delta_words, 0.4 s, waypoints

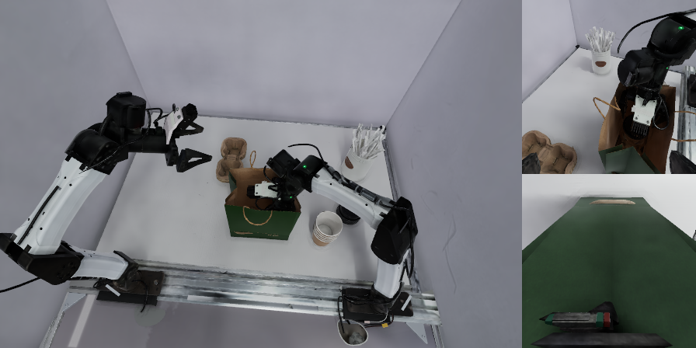R 65 818 404, -33 95 2, -4 1 -100, 86. L -133 549 443, 87 41 28, 31 -1 -95, 93. Camera 986, 2 84 54, 100 -3 0

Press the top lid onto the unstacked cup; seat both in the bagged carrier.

R right 3 down 2 tipnear 1 cw 1 tipright 1 open 7 L tipaway 0
